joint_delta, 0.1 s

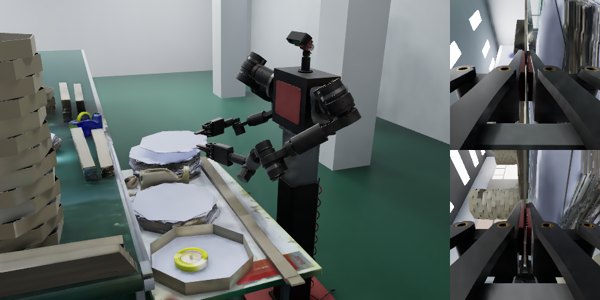R joints -144 103 138 -93 147 82 -25, 309 -523 185, 86 51 0, -1 0 -100, 2. L joints 25 103 18 -55 57 52 -54, 356 -306 185, 46 -89 -1, -1 0 -100, 2. Camera 929 1682 921, -32 -88 -34, -94 34 0

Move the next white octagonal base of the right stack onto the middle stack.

R504501501500497502493498 L500502503500499504501498
